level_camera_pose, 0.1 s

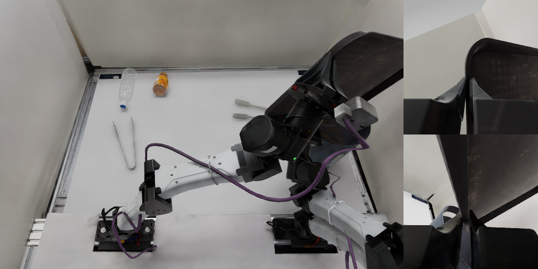R 317 646 450, 17 -41 90, 54 -72 -43, 7. L 230 345 366, 49 -62 61, 86 45 -24, 8. Camera 945, -2 86 52, 100 2 0
R579662362517459590554428457007 L558586341549438561586545476008

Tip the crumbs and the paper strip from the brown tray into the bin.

R577657361510449585557433453000 L557584339546431556588541478000
